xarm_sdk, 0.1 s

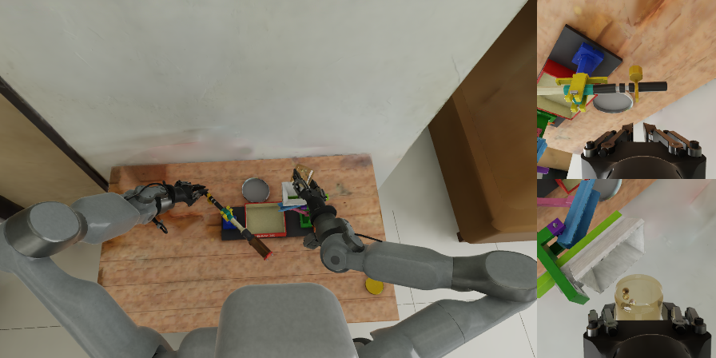R 531 -145 317, 91 19 -37, 10 76 64, 60. L 556 182 181, 47 -52 -72, 74 67 0, 16. Camera 48 -18 1272, 44 -2 -90, -4 -100 0
right.set_servo_cartesian([530.8, -144.7, 317.4, 119.9, 42.7, 123.0])
right.set_gripper_position(573)
left.set_servo_cartesian([556.4, 182.0, 180.7, -179.9, 44.2, 132.1])
left.set_gripper_position(150)

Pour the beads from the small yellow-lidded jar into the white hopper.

right.set_servo_cartesian([523.2, -142.6, 308.6, 116.8, 47.2, 120.8])
right.set_gripper_position(184)
left.set_servo_cartesian([556.5, 181.8, 180.9, -180.0, 44.3, 132.0])
